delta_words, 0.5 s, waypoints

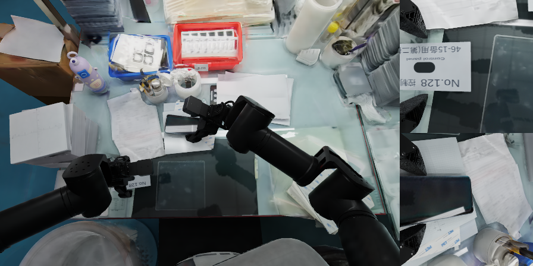R -58 805 275, -56 82 16, 24 -3 97, 78. L -285 854 78, 0 100 0, 15 0 -99, 91. Camera 849, -2 96 29, 100 2 0

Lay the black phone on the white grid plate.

R right 1 down 13 near 2 tipaway 0 open 14 L up 6 tipaway 0 close 25
